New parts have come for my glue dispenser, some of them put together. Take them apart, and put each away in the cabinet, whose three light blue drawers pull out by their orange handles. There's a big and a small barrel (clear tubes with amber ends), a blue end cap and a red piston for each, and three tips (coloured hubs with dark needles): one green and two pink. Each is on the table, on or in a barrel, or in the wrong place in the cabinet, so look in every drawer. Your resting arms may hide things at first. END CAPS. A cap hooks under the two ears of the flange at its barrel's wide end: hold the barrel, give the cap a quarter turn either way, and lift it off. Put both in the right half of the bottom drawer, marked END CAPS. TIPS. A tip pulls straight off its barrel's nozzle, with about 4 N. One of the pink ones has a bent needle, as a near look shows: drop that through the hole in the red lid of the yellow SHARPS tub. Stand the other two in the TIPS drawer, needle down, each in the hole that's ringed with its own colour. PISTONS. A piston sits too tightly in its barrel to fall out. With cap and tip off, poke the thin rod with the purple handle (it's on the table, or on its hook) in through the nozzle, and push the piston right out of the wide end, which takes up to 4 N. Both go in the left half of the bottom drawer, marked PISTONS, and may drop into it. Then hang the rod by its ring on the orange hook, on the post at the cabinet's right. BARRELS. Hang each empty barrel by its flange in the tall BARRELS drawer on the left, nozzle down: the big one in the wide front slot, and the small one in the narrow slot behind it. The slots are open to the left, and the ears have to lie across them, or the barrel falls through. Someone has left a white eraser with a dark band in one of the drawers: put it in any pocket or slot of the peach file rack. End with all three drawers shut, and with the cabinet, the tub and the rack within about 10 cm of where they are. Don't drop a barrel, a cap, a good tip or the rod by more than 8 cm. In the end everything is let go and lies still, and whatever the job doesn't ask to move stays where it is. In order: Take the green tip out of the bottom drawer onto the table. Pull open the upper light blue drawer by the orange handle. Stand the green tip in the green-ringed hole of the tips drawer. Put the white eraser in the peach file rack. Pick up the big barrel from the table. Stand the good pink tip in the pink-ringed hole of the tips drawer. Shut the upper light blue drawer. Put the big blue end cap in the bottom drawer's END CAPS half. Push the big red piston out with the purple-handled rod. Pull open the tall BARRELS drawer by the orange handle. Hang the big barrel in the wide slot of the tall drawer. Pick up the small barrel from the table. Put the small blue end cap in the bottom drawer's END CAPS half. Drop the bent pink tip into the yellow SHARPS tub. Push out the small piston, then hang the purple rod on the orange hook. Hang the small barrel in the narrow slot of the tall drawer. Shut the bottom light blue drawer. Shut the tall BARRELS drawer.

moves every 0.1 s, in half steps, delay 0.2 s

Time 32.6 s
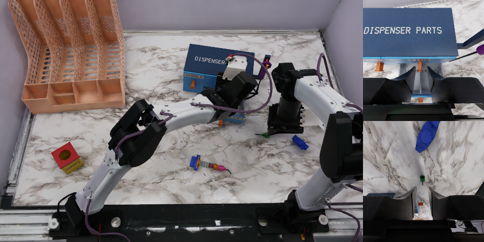C561 R574715364517598496479500402035 L541709402517549585598501480034

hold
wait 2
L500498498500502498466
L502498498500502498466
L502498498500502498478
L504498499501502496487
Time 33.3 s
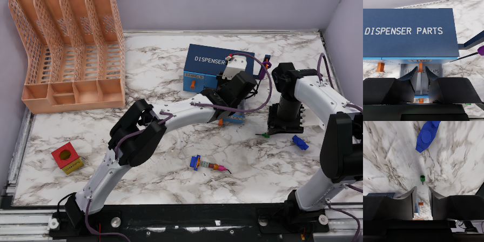C561 R574715364517598496479500402035 L540709402516549585598502481018

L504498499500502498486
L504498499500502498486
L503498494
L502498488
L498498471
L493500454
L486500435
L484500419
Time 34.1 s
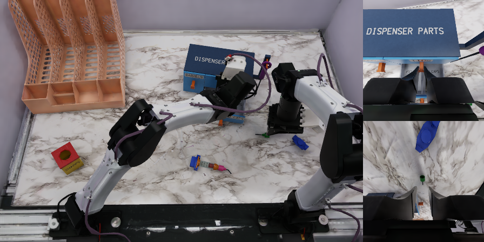C561 R574715364517598496479500402035 L540709402517548586598501481014

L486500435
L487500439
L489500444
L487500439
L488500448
